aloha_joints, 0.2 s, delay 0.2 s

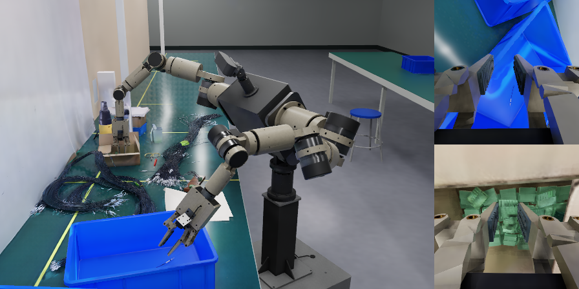R joints 52 42 99 57 -27 48 -90, 559 -642 59, 3 1 -100, 90 -44 2, 24. L joints -60 60 40 -41 -142 60 -28, 822 476 217, 50 -29 -82, 35 -79 50, 26. Base. Head -21 66. Camera 1219 1365 859, -49 -80 -34, -85 53 0
[-1.055, 1.049, 0.706, -0.710, -2.482, 1.049, -0.483, 0.34, 0.904, 0.733, 1.722, 0.997, -0.474, 0.834, -1.570, 0.32, 0.000, 0.000, 0.000, -0.359, 1.153]

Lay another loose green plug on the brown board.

[-1.055, 1.049, 0.706, -0.710, -2.482, 1.049, -0.483, 0.34, 0.909, 0.733, 1.721, 0.995, -0.475, 0.838, -1.569, 0.00, 0.000, 0.000, 0.000, -0.358, 1.153]
